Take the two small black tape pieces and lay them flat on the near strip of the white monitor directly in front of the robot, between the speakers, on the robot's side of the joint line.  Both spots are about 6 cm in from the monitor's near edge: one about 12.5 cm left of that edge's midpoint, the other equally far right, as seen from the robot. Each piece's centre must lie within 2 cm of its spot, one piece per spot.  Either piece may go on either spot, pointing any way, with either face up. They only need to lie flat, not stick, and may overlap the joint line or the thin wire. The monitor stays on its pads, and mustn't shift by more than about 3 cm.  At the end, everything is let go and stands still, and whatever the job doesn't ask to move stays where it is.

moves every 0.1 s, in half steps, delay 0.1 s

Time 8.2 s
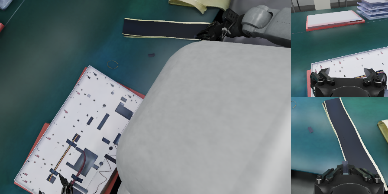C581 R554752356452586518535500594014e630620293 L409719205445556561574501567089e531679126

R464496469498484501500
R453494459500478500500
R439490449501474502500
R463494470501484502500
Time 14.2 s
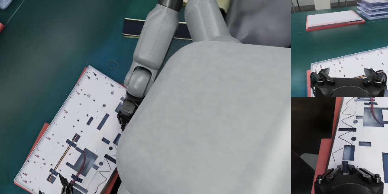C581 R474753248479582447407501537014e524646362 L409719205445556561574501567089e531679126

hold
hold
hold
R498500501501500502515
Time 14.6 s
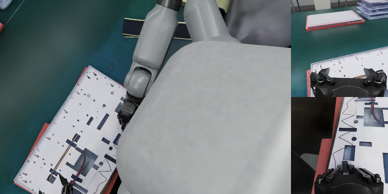C581 R475753248479582447407501537014e523645362 L409719205445556561574501567089e531679126

R498500501501500502515
R500500500500500500511
hold
hold
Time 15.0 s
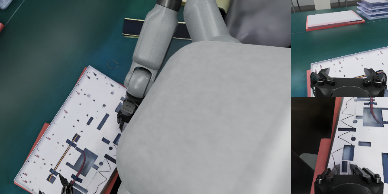C581 R474753248479582447407500537028e522645362 L409719205445556561574501567089e531679126

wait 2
R503488501
R501476502
R504458514
R505446525e532444512
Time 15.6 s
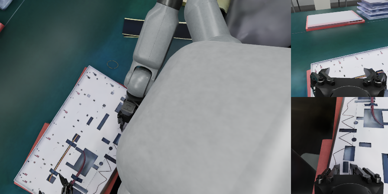C581 R475750248480582447407501537028e524642362 L409719205445556561574501567089e531679126

R512446547e561432515
R518452563
R508472545
R496490519
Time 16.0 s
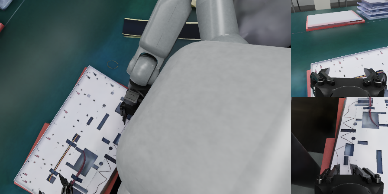C581 R478741256480582447407501536028e534632365 L409719205445556561574501567089e531679126

hold
hold
hold
R508498523502506499500
R517498544502512499500
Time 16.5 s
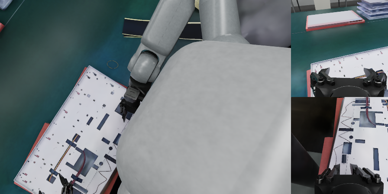C581 R478740258479582447407500538028e539631365 L409719205445556561574501567089e531679126

R524500561504518499500
R527500569503522498500
R527498566503522498500
R525498570505522497500e619500476
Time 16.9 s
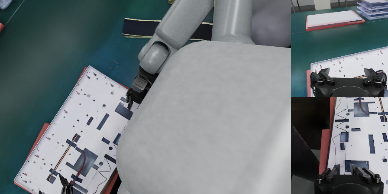C581 R484741270474584452412500547028e558630364 L409719205445556561574501567089e531679126

R527498569503522498500e628510465
R520498569504522499500
R520498569503524498500
R520498569502524499500
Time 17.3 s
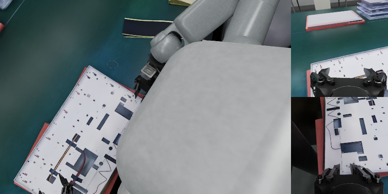C581 R490741283471586459419501558028e582633357 L409719205445556561574501567089e531679126

R519500567503524501500
R516504571503526501500
R524508571503524498500e572518432
R525510570502524496500e554502444
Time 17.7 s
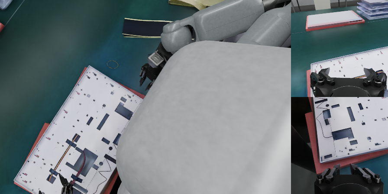C581 R495741296466587465428500569028e605643341 L409719205445556561574501567089e531679126

R529514568502522496500
R531518571504522495500
R531518568504520495500
R529518568504520495500
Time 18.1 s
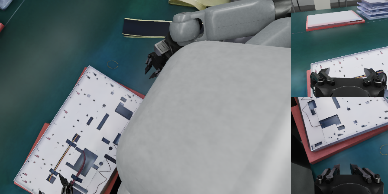C581 R500744310464589472438500579028e614644332 L409719205445556561574501567089e531679126

R528520570502522496500
R529522568502522496500e513486484
R530524566501520494500e507482493
R532526565503518493500
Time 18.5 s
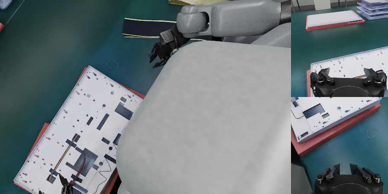C581 R505748323463590479450500587028e618643326 L409719205445556561574501567089e531679126

R527522561504518495500
R518514538502512496500
R515512533501510497500e498490504
R512510535501510497500e497486507
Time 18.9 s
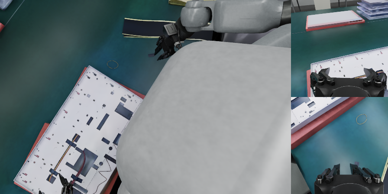C581 R509751333463592484459500591028e618643325 L409719205445556561574501567089e531679126

R515512533502510496500
R512510525501508497500
R511508519
R509506518502504499500
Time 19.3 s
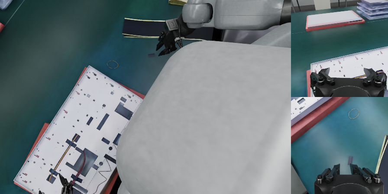C581 R511753338464592486465500594028e618641326 L409719205445556561574501567089e531679126

R506504516502504499500e495484511
R506504513e493482512
R508506512501502497500
R507506510501504497500
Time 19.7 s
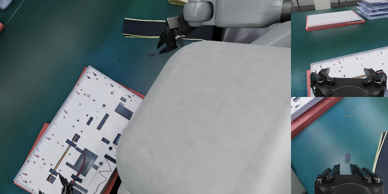C581 R512754341464592487467500594028e618640327 L409719205445556561574501567089e531679126

R505506511
R503504508
R501502504e496488508
Re497488507
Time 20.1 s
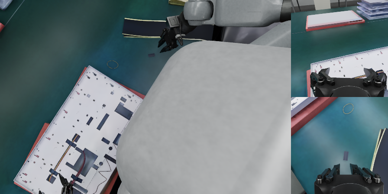C581 R513755342464593488468500595028e617639327 L409719205445556561574501567089e531679126

R504500502
hold
hold
hold
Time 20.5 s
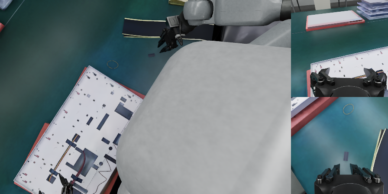C581 R513755342465593488468500595028e616638329 L409719205445556561574501567089e531679126

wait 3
R483522497500508500500
R468540495500514500500
R473530489498506501500
R476524492500504500500
R476526497500508500500e462492545
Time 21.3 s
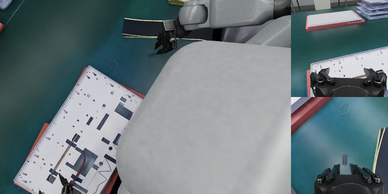C581 R509760342463593491475500597028e612640334 L409719205445556561574501567089e531679126

R477526491499506498500e457486548
R486524490
R489520491499502498500
R488514496
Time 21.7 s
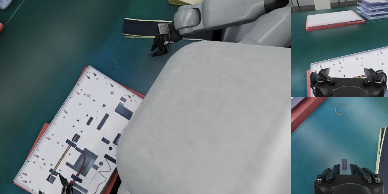C581 R505765341463593492480500598028e606639341 L409719205445556561574501567089e531679126

R493508497
R497508499
R497510499
R499512498e481488518
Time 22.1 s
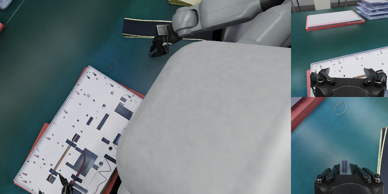C581 R504767341463593493480500598028e603638343 L409719205445556561574501567089e531679126

R499508498e482488517
R503510498
R502510499
R502506499
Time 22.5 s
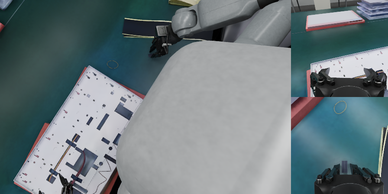C581 R503769341463593493480500598028e601637346 L409719205445556561574501567089e531679126

R502504496
R502502496
R502502496
R502502496
R503502498
R503502498
R503502498
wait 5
R502502499500500500481
R502502499500500500481
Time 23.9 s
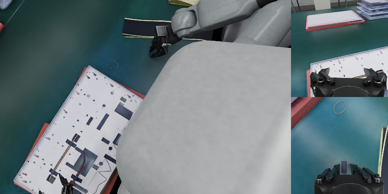C581 R503769341463593493480500598026e600637346 L409719205445556561574501567089e531679126

R503502498499500498487
hold
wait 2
R500496500500502500506
R500492500
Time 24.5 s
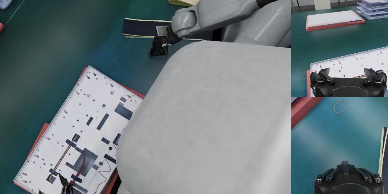C581 R503769341463593492480500598014e600637346 L409719205445556561574501567089e531679126

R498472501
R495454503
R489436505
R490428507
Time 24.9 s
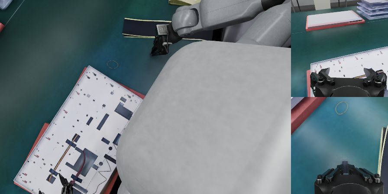C581 R505764340465593492480501598014e604637342 L409719205445556561574501567089e531679126

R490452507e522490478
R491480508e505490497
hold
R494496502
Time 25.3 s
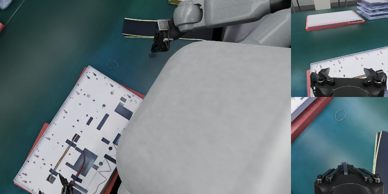C581 R504757341464593492481501598010e609636338 L409719205445556561574501567089e531679126

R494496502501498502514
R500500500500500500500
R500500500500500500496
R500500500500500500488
